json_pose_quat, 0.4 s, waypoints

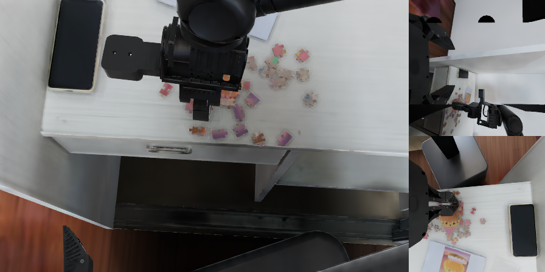R 388 -40 15, 0 0 -100, 91 -41 0, 6. L 267 234 157, 95 -15 -26, -16 -99 -2, 108. Camera 149 33 797, 24 -7 -97, -30 -95 0
{"right": {"position": [0.388, -0.040, 0.015], "rotation": [0.001, -0.840, -0.542, -0.001], "gripper": 0.006}, "left": {"position": [0.267, 0.234, 0.157], "rotation": [0.041, 0.792, -0.071, 0.605], "gripper": 0.108}}

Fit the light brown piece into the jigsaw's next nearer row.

{"right": {"position": [0.398, -0.039, 0.023], "rotation": [0.001, -0.842, -0.540, 0.004], "gripper": 0.008}}
